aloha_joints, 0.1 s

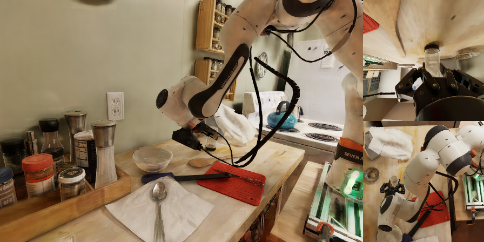R joints 24 34 6 -109 -47 97 154, 488 78 68, -10 -83 -54, 99 -12 1, 48. Camera 64 762 323, 65 -72 -23, -73 -68 5
[0.414, 0.601, 0.112, -1.904, -0.814, 1.687, 2.685, 0.55]

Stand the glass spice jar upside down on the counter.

[0.413, 0.639, 0.106, -1.864, -0.811, 1.688, 2.662, 0.08]
